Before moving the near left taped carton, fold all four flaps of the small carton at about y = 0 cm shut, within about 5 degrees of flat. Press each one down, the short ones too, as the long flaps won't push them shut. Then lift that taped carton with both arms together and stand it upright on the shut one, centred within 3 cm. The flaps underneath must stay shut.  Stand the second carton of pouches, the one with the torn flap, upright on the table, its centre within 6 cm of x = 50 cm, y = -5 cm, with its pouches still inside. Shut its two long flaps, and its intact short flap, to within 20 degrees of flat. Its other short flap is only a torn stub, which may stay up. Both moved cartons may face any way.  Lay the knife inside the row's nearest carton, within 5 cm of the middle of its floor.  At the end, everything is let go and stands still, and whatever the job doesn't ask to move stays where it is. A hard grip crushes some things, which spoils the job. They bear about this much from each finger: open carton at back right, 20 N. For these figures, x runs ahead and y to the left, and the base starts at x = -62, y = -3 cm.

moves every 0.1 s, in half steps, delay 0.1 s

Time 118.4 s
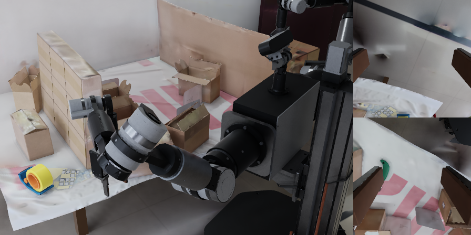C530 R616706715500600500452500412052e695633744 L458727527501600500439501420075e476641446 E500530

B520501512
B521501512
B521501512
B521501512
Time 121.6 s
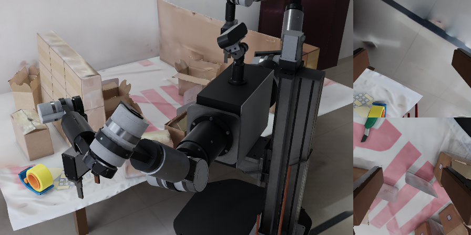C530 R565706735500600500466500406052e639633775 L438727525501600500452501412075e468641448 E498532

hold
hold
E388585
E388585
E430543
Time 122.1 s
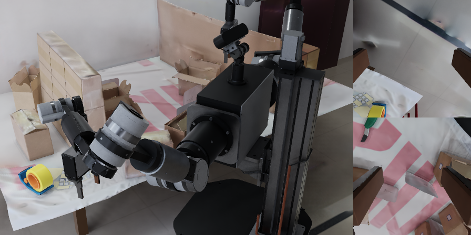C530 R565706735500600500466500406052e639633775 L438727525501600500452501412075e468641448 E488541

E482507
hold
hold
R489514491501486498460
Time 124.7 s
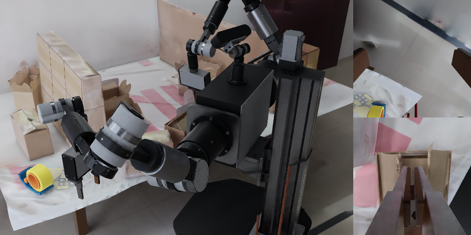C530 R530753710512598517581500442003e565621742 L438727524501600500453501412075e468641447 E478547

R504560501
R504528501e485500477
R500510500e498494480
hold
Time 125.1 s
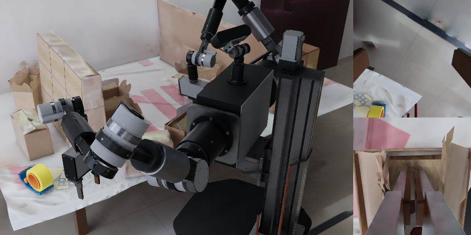C530 R530761710512598517581500442003e559624738 L438727524501600500453501412075e468641447 E478547

hold
hold
R502502501
R502504501
hold
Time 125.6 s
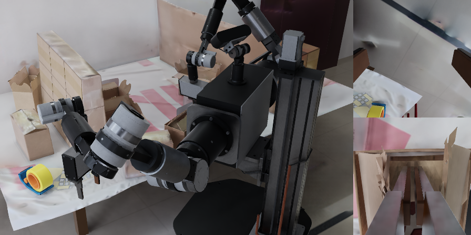C530 R530761710512598517581500442003e559623737 L438727524501600500453501412075e468641447 E478547

R500504500e504492483
R500504500e504490480
hold
R500504500
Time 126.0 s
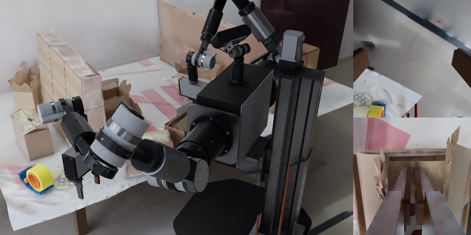C530 R530762710512598517581500442003e559623735 L438727524501600500453501412075e468641447 E478547

R500504500
hold
R500504500
R501506498e501494486
R500500500
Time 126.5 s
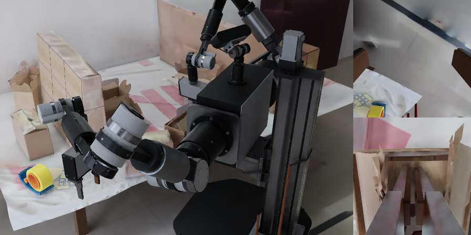C530 R530763710512598517581500442003e558623734 L438727524501600500453501412075e468641447 E478547

R500500500
hold
R500500500
R502498501
R502496501
hold
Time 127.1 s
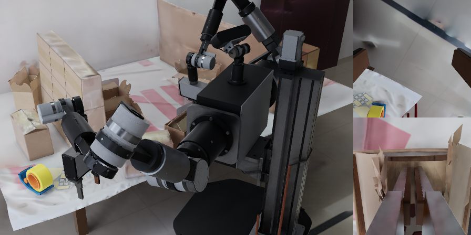C530 R531762710512598517581500442003e559622733 L438727524501600500453501412075e468641447 E478547

hold
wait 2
R498478496
R495458493
R469470459493500505500
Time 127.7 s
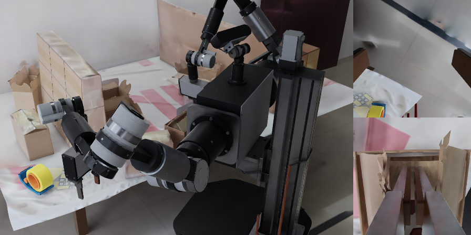C530 R530758709513598517581500442003e560622733 L438727524501600500453501412075e468641447 E478547

R447488426487500510500
R440496412487500510500
R435500409487500510500
R434502407486500511500
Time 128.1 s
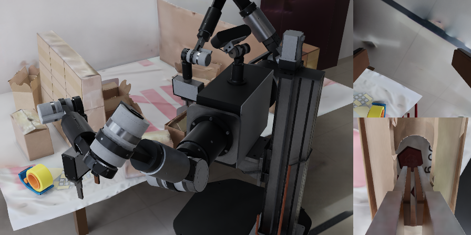C530 R517756691505600507581500442003e557623730 L438727524501600500453501412075e468641447 E478547

R434500407486500511500
R458512440491500505500
R483526473e468524498
R495526491e475520505
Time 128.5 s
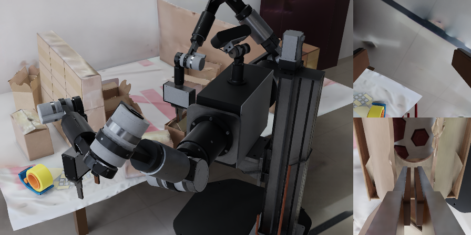C530 R508759678500600500581500442003e551626725 L438727524501600500453501412075e468641447 E478547

R501522496
R501512498
hold
hold
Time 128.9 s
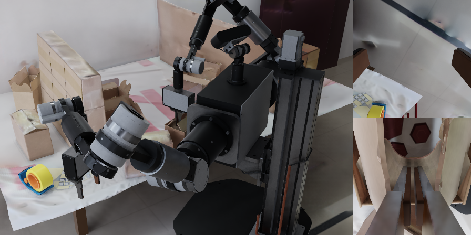C530 R508761678500600500581500442003e548629725 L438727524501600500453501412075e468641447 E478547

hold
R499502502
R499504502499500502500
hold
R502504501
R502504501
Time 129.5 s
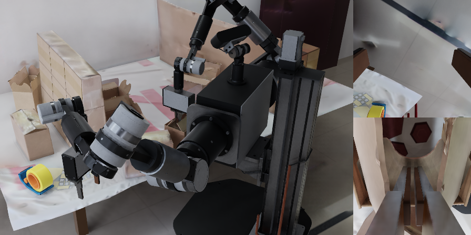C530 R508762678500600500581500442003e547629726 L438727524501600500453501412075e468641447 E478547

R499504502e492512516
R499506502e490514518
R501506498
R500504500
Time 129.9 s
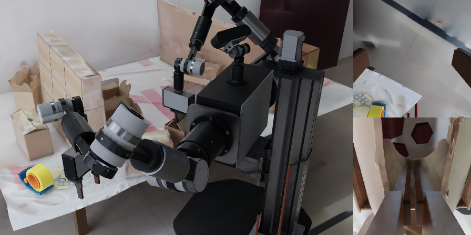C530 R508763678500600500581500442003e547630727 L438727524501600500453501412075e468641447 E478547

R500504500
R500500500
hold
hold
R500498500
R500496500
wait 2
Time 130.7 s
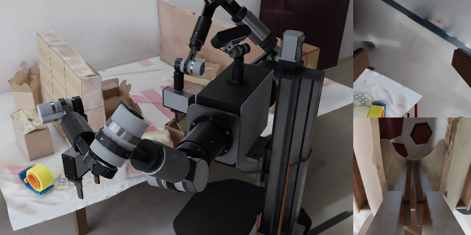C530 R508763678500600500581500442003e547630728 L438727525501600500453501412075e468641448 E478547

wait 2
R500470500
R500440500
R503428505
R508428512
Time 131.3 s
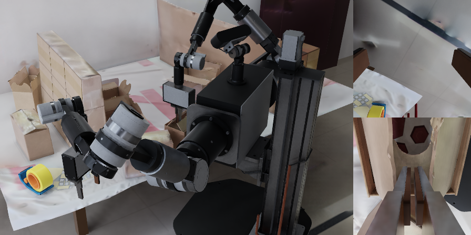C530 R509753679500600500581500442003e552627731 L438727524501600500453501412075e468641447 E478547

R520456529500500500540
R530484545500500500540
R534498551500500500519
R533502548
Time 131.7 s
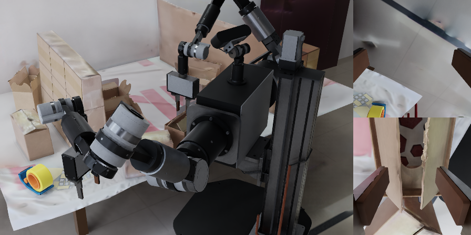C530 R514747687500600500582500442042e559624738 L438727524501600500453501412075e468641448 E478547

R523522532
R510540516
R505554507
R503560503
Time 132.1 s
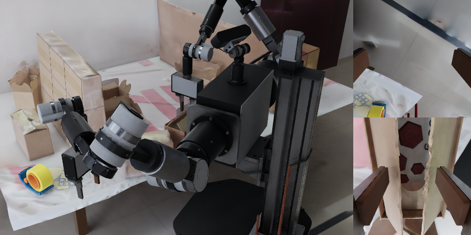C530 R517755691499600500581500442042e560624740 L438727525501600500453501412075e468641448 E478547

R502544501
R502524501e488500477
R502510501e498494483
hold
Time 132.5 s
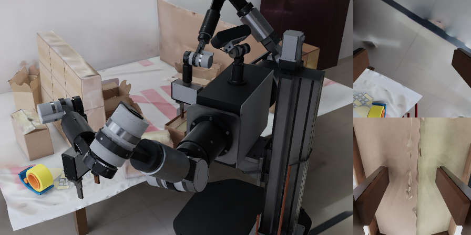C530 R517761691500600500581500442042e556626737 L438727525501600500453501412075e468641448 E478547

hold
hold
R501502498
R501504498
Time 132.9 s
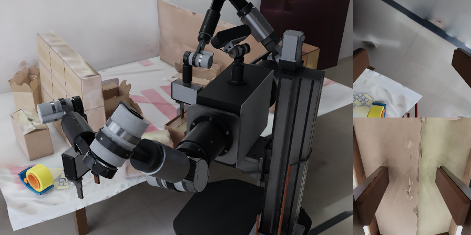C530 R518761691500600500581500442042e556625736 L438727525501600500453501412075e468641448 E478547

hold
R500504500
R500504500e500494484
R500504500e501494483
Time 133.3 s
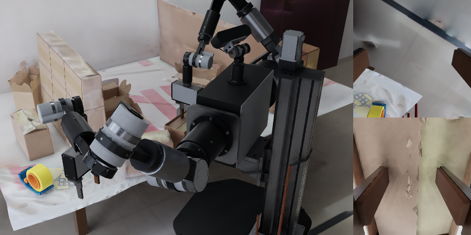C530 R518762691500600500581500442042e556625735 L438727525501600500453501412075e468641448 E478547

R500504500
R500506500
R500506500
R500506500
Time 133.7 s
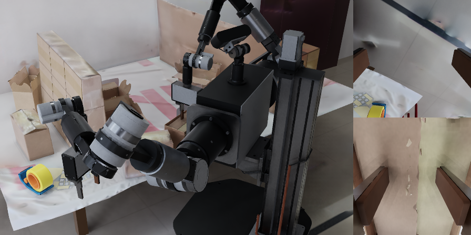C530 R517763691500600500581500442042e556625734 L438727525501600500453501412075e468641448 E478547

R500500500
R500500500
R498500499
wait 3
R503470500
R503440500
R516422515
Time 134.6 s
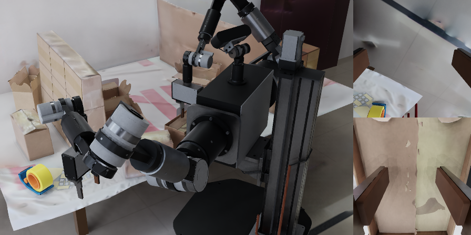C530 R518757691500600500581500442042e561623737 L438727525501600500453501412075e468641448 E478547

R533414532
R554432554498512496515
R571452571499526492515
R577476576500544482505e576486536
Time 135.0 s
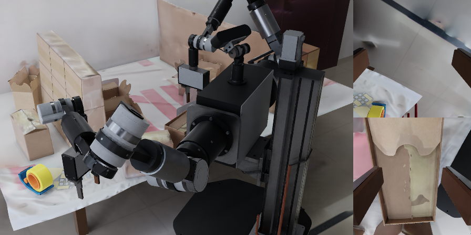C530 R529743703504600500576497435057e576618747 L438727524501600500453501412075e468641447 E478547

R579492574500558474500e557492528
R577498576500562474500
R576500575500562474500
R577500573500562474500
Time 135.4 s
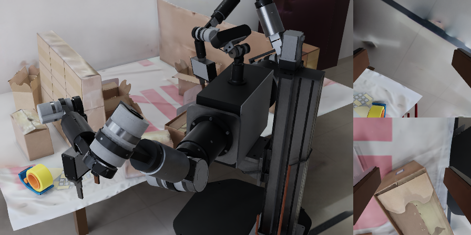C530 R547742719523597494537485408057e590618755 L438727525501600500453501412075e468641448 E478547

R577500573499562473500
R577498573499562473500
R577500573500562474500
R577500573500562474500
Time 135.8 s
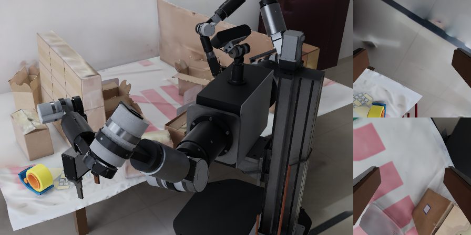C530 R564742735536591480488483402057e601620764 L438727525501600500453501412075e468641448 E478547

R577500573499562473500
R573502572500560474500
R571504568500558474500e549516525
R566520564499550479500
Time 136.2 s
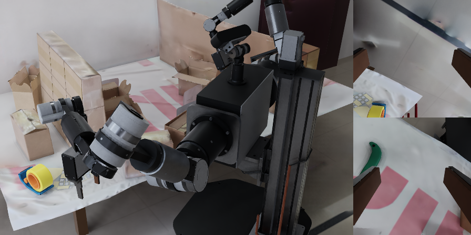C530 R580742751541583462444490418057e612624772 L438727525501600500453501412075e468641448 E478547

R562536560500542482500
R553556549500528487500
R544570541501518493500
R539590534499510494500
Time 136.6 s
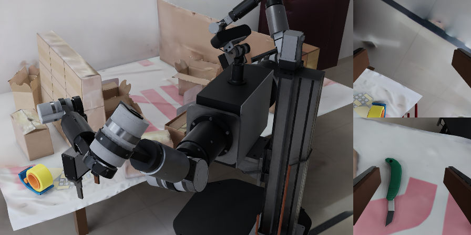C530 R592753762538579453426496433057e616631779 L438727525501600500453501412075e468641448 E478547

R536608532
R528586523
R521560515
R512530507e503522518
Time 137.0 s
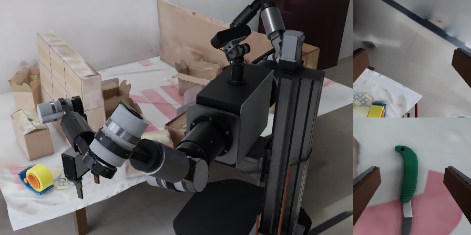C530 R597772768539579452425497434057e613640788 L438727525501600500453501412075e468641448 E478547

R504508501e508508506
hold
hold
hold
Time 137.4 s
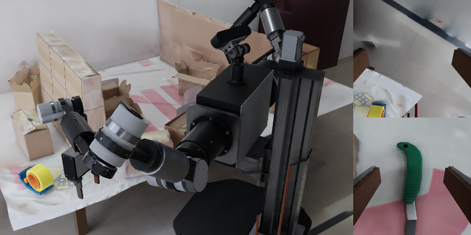C530 R598772768539579452425497434057e612644791 L438727525501600500453501412075e468641448 E478547

R500520497
R500540497500504500500
R503564497
R502582494500504500500
R505570494
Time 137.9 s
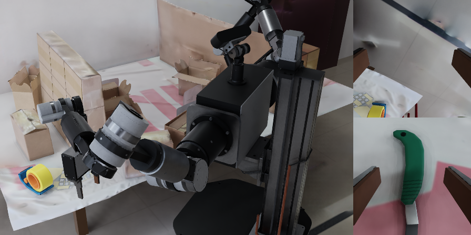C530 R598786767537579451423496436057e609650794 L438727525501600500453501412075e468641448 E478547

R504554495
R501534498
R503520500
R500508500
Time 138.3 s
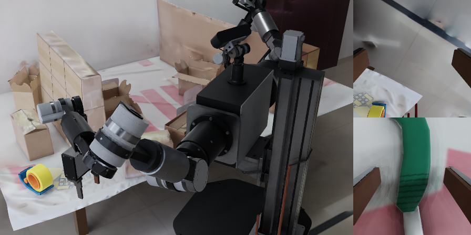C530 R598794767537579451423497436057e604656798 L438727525501600500453501412075e468641448 E478547

hold
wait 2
R500502500
R500504500
R502504501498502499500
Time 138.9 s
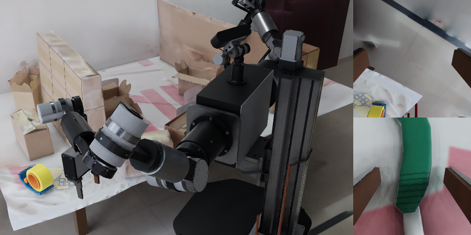C530 R598794767537579451423497436057e604657798 L438727525501600500453501412075e468641448 E478547

R502504501
R500500500500500500500 B500500500
R500500500
hold
